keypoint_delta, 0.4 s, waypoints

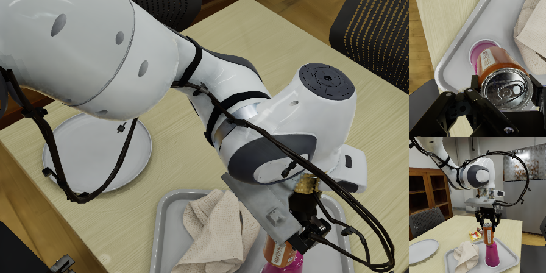R 138 756 437, -2 100 -1, -57 0 82, 58. Camera 977, 0 76 65, 100 0 0

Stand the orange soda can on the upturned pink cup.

R516513504481500536527500471
